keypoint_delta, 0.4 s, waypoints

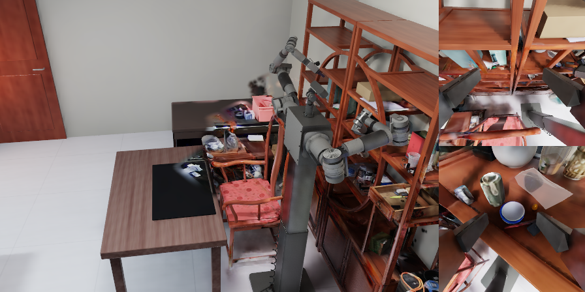R 974 1176 2156, 56 62 55, 70 0 -71, 60. L 702 877 2529, 78 62 8, 13 -3 -99, 80. Camera 1428, 0 50 87, 100 0 0

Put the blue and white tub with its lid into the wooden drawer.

R522526522503499496497499502 L500500500500500500500500500
